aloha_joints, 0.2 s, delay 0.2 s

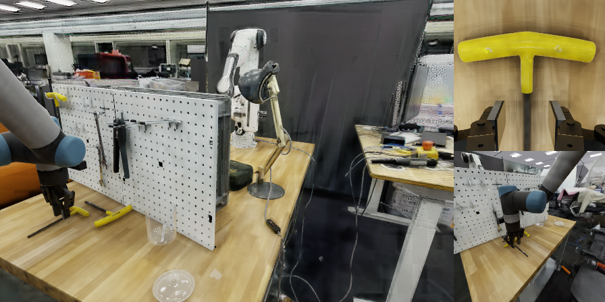R joints -160 -53 109 -146 -90 15, 498 323 32, 0 0 -100, 8 -100 0, 34. Camera 151 -465 470, 83 46 -30, 49 -87 3
[-2.793, -0.918, 1.894, -2.546, -1.575, 0.263, 0.40]

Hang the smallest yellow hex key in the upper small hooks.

[-2.792, -0.896, 1.895, -2.568, -1.576, 0.264, 0.40]
